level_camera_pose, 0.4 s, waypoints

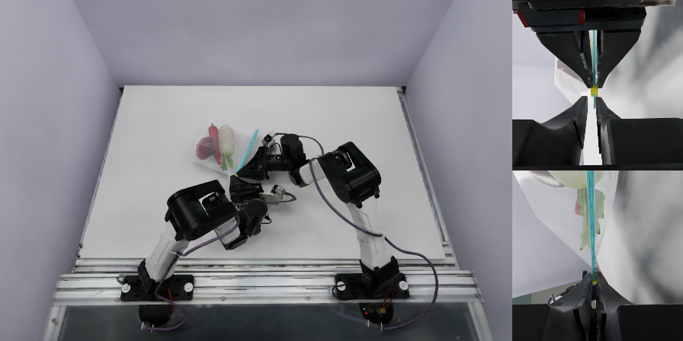R -48 918 527, -96 25 13, 24 97 -9, 6. L -65 915 497, -10 13 99, 23 97 -10, 10. Camera 967, 0 86 50, 100 0 0
R488729382404525513524597491006 L484729374490513599523597490010

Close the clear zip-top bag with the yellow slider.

R489730383404525513524597490000 L483730373491514599522597489009
